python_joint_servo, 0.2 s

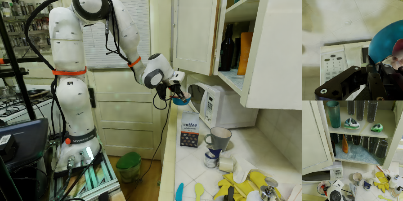R joints -3 4 0 -148 0 189 19, 587 -32 184, 59 -4 -81, 33 92 19, 7. Camera 6 -685 529, 44 82 -37, 88 -48 -4
arm.servo_j([-0.053, 0.078, 0.001, -2.579, 0.007, 3.307, 0.332])
arm.gripper.move(0.007)

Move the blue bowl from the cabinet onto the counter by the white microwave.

arm.servo_j([-0.044, 0.246, 0.012, -2.459, 0.007, 3.378, 0.339])
arm.gripper.move(0.000)
